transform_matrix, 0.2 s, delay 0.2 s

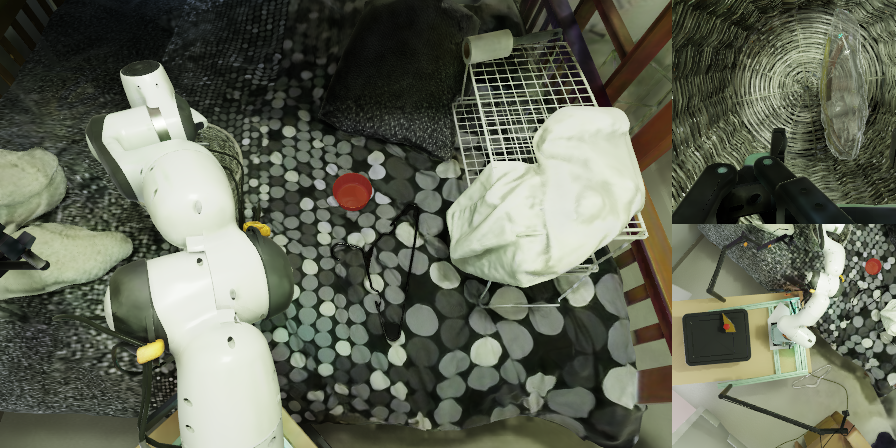R 287 671 186, -13 -5 -99, -74 67 7, 65. Camera 183 31 1011, 32 32 -89, 71 -71 0
matrix: -0.655 -0.744 -0.135 0.287 -0.745 0.665 -0.051 0.671 0.128 0.067 -0.990 0.186; gripper: 0.065

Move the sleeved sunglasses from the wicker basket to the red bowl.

matrix: -0.670 -0.699 -0.249 0.268 -0.709 0.702 -0.063 0.680 0.219 0.135 -0.966 0.126
